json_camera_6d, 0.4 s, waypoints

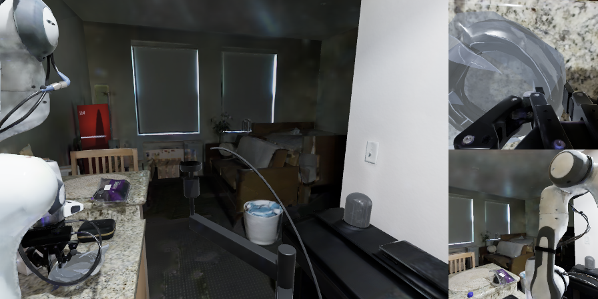R -512 370 702, -1 98 20, -94 5 -33, 23. Camera 564, 0 -98 -20
{"arm": {"position": [-0.512, 0.370, 0.702], "rotation": [0.335, 0.191, -0.923, -0.942, 0.053, -0.331], "gripper": 0.023}}

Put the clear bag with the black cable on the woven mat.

{"arm": {"position": [-0.549, 0.179, 0.734], "rotation": [0.560, 0.195, -0.805, -0.828, 0.123, -0.547], "gripper": 0.000}}
